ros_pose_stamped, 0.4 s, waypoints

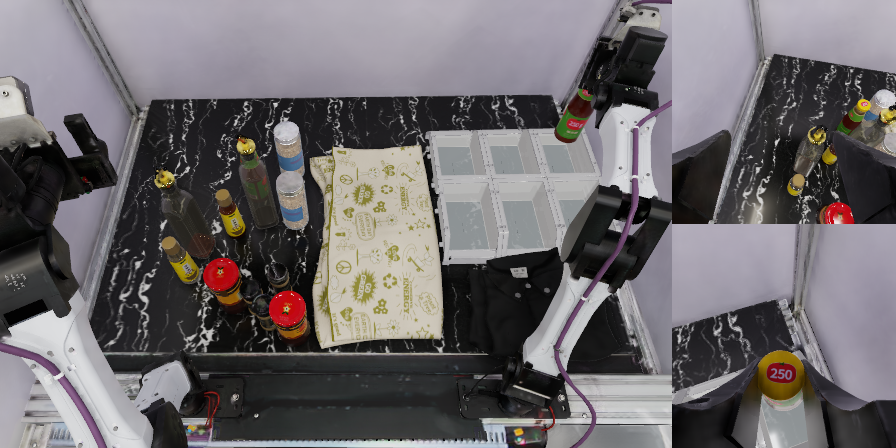R 574 -504 269, 89 -29 -36, -30 -95 1, 32. L 230 380 463, 96 21 -20, 22 -98 1, 86. Camera -177 6 953, 51 2 -86, 0 -100 -2
right_pose: {position: {x: 0.5742, y: -0.5039, z: 0.2685}, orientation: {x: 0.816, y: -0.125, z: 0.557, w: 0.089}}
right_gripper: {position: 0.0320}
left_pose: {position: {x: 0.2298, y: 0.3798, z: 0.4625}, orientation: {x: -0.770, y: -0.085, z: -0.629, w: 0.066}}
left_gripper: {position: 0.0864}

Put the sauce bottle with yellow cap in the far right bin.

right_pose: {position: {x: 0.5751, y: -0.5021, z: 0.2359}, orientation: {x: 0.816, y: -0.125, z: 0.558, w: 0.090}}
right_gripper: {position: 0.0000}
